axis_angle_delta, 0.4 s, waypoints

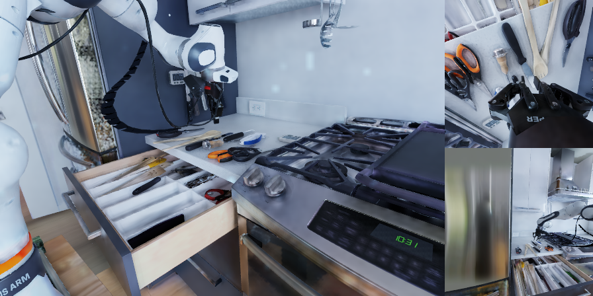R 707 208 101, 17 23 -96, 42 86 28, 31. Camera 50 -499 318, 66 67 -34, 70 -71 -6

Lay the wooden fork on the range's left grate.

position: -5.0 8.2 -3.3; rotation: -0.51 0.25 0.83 29.1; gripper: 3.5
